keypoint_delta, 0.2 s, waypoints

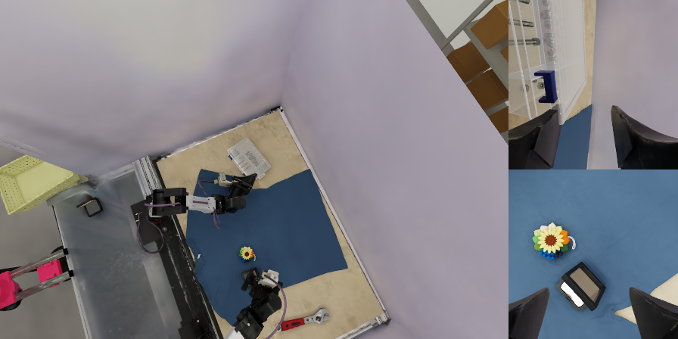R 26 1173 -190, 14 77 62, 94 9 -32, 89. L -11 1228 256, 36 25 90, 25 -95 17, 51. Camera 1313, 0 97 23, 100 0 0

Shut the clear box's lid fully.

R500500500500500500500500500 L500501499501505498503496499
